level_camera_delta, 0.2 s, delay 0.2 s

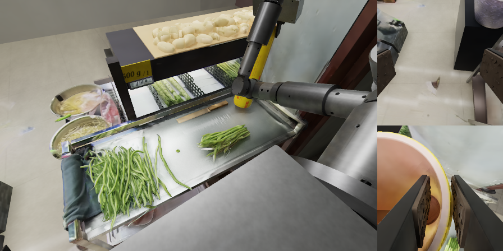R 331 283 730, 35 87 35, 75 -4 -66, 17. L -606 676 52, -45 61 66, 84 2 55, 78. Base. Head -32 49. Camera 661, 0 75 66, 100 0 0

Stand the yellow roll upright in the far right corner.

R505497502497465497483 L500500500 B500500499 E501500
